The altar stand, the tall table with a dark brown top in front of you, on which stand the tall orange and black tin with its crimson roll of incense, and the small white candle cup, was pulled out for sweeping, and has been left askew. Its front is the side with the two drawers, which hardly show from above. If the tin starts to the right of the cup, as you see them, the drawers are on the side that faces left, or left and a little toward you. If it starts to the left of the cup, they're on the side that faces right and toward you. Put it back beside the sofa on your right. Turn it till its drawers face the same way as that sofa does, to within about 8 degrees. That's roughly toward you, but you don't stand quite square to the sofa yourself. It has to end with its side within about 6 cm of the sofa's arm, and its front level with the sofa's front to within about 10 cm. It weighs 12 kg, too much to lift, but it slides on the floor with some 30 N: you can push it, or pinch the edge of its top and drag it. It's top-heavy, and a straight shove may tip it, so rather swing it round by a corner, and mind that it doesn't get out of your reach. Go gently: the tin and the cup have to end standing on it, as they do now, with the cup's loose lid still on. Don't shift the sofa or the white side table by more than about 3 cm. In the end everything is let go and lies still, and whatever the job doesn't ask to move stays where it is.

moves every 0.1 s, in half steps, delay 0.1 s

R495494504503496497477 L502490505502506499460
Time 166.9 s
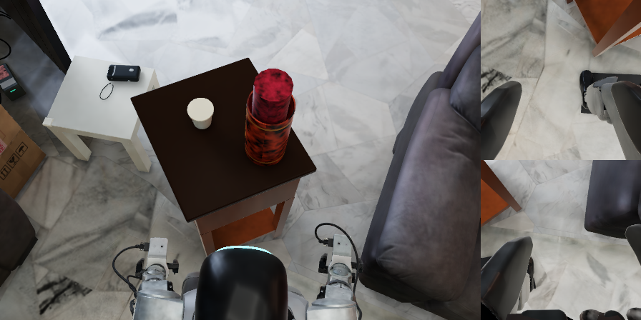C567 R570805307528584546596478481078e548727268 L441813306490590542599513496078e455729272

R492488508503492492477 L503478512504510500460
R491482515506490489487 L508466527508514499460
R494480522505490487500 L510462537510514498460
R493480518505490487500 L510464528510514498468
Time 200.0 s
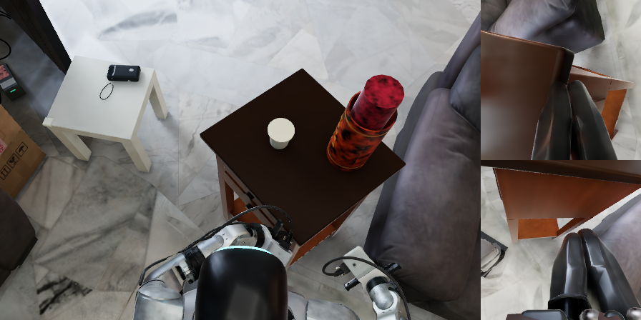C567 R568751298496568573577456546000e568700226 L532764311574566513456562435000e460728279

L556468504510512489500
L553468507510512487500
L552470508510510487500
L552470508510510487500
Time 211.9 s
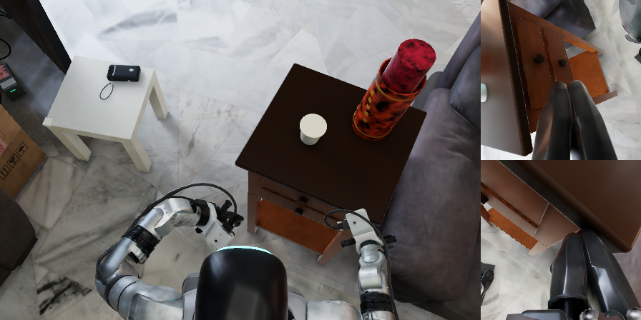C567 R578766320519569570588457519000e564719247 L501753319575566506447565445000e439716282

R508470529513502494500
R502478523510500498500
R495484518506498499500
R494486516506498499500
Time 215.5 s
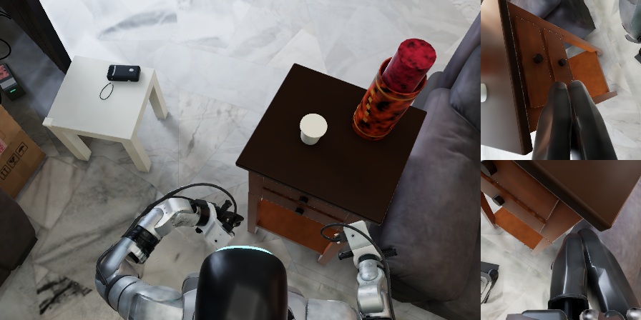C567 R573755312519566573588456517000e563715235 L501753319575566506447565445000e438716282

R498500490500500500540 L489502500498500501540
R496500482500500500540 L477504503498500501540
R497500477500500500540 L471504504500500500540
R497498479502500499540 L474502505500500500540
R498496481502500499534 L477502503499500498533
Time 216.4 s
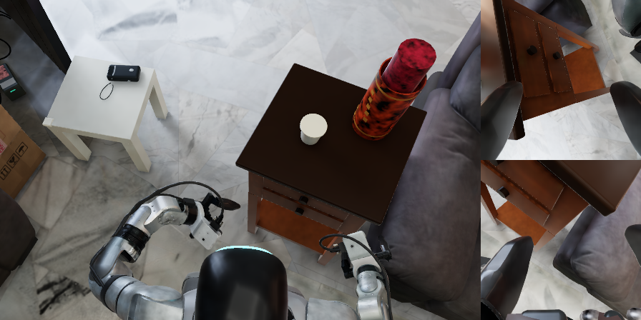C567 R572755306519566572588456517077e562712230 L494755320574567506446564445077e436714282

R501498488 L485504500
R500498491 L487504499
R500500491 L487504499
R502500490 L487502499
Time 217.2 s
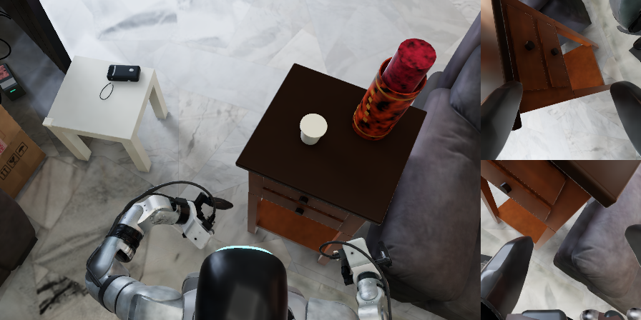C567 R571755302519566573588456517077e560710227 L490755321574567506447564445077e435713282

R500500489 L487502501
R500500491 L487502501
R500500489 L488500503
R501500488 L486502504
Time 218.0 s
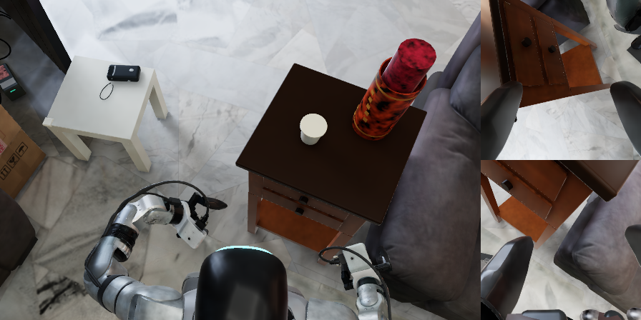C567 R571755299519566573588456517077e559709225 L486756321574567506447564445077e434712282

R502500495
R503500497
hold
hold
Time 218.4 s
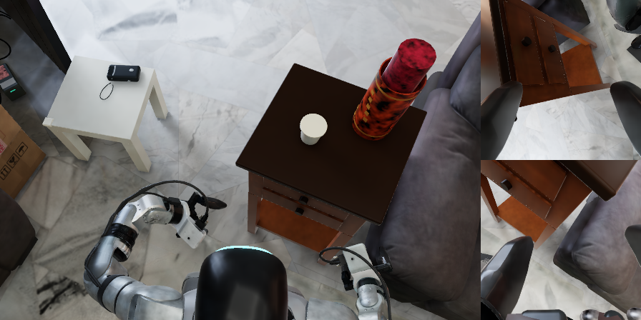C567 R571755299519566573588456517077e559709224 L486756321574567506447564445077e434712282

hold
hold
hold
hold
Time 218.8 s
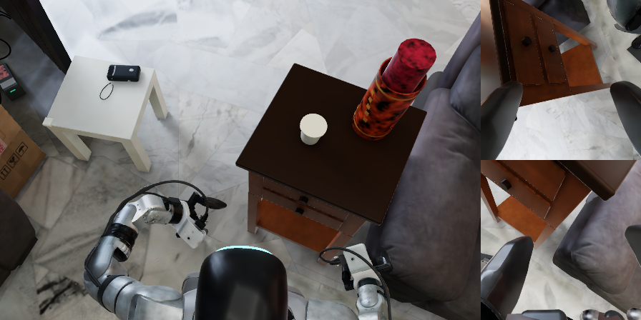C567 R571755299519566573588455517077e559709224 L486756321574567506447564445077e434712282

hold
hold
hold
hold
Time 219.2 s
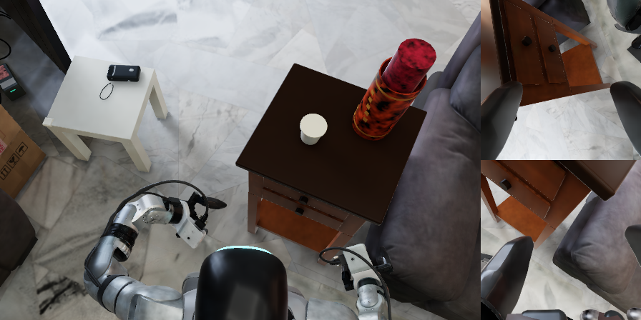C567 R571755299519566573588455516077e559709224 L486756321574567506447564445077e434712282

hold
hold
hold
hold
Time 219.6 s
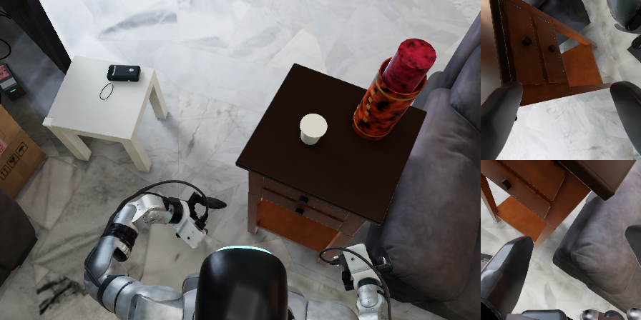C567 R571755299519566573588455516077e559709224 L486756321574567506447564445077e434712282

done
